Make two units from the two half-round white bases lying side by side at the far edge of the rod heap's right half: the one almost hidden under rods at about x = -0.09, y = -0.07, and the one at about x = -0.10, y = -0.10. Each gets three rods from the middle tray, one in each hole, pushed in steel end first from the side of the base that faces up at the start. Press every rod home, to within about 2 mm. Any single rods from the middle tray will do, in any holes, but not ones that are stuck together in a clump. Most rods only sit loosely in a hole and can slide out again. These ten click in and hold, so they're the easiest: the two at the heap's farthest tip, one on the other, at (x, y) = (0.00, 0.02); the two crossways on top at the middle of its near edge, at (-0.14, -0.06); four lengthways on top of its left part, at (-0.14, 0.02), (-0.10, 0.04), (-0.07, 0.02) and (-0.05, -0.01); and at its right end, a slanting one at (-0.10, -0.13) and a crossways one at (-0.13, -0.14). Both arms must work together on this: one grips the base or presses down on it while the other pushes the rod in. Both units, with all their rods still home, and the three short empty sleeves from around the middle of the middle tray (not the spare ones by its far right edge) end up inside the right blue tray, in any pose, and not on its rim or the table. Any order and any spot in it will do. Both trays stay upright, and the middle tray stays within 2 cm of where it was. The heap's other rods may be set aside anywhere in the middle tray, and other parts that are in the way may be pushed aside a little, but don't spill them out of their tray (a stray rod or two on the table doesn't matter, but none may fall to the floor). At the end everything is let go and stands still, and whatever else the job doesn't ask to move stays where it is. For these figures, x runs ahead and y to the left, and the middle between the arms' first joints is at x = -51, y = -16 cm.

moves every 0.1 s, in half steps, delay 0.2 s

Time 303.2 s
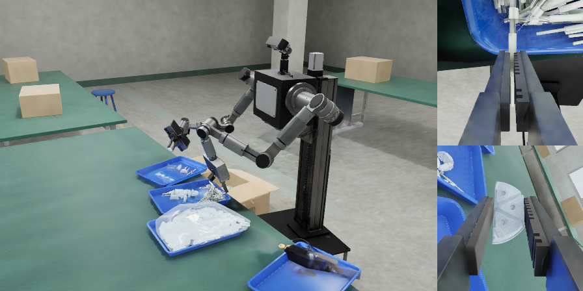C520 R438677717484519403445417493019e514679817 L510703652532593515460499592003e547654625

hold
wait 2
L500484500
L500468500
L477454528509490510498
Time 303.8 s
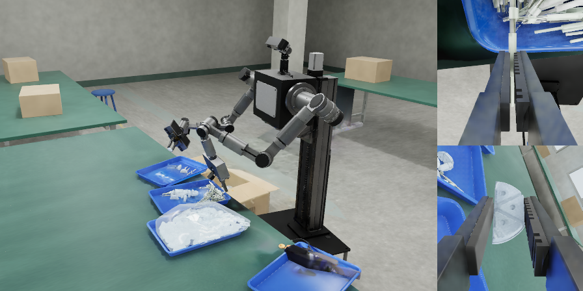C520 R438677717484519403445417493019e514679817 L509702652533593515460499592003e547653626

L455446554519482518498
L437454577530476522498
L427462593537468527498
L424462596539466527498
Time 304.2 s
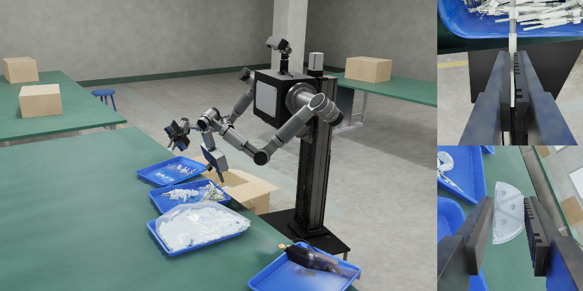C520 R438677717484519403445417493019e514679817 L503692660522594527452486587003e546652629

L423462598540468525498
L423460598540470523498
L424460596540470523498
L424460596543470522498
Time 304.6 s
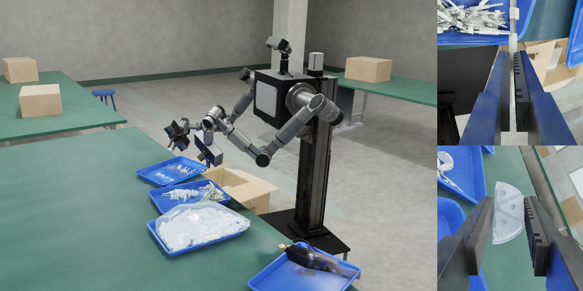C520 R438677717484519403445417493019e514679817 L486683681494583556439452564003e549657637

L424462596546470521498
L424462596544472520498e541526575
L426464596544474519498
L433468588541478517498
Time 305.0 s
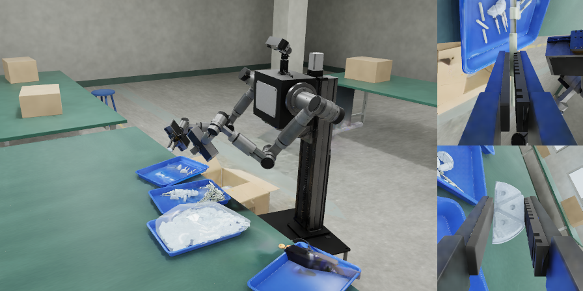C520 R438677717484519403445417493019e514679817 L469673701466557575439426529003e556663649

L441474578535482515498
L454488562523490508498e507502511
L461500547511494504498e490498486
L474504531
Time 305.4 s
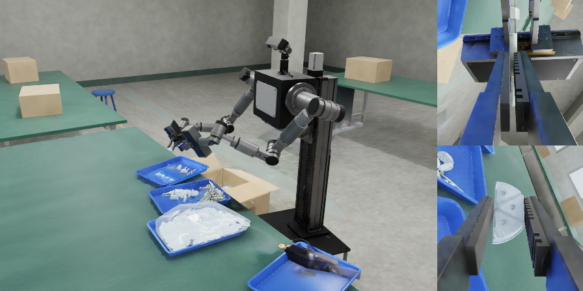C520 R438677717484519403445417493019e514679817 L455667719449530581447415498003e561665662

L485506518
L490504511
L493502506e491502473
Le493504472
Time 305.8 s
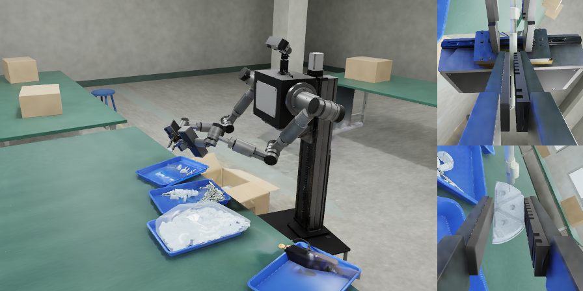C520 R438677717484519403445417493019e514679817 L450669725447526581448415494003e560664661

hold
hold
hold
hold
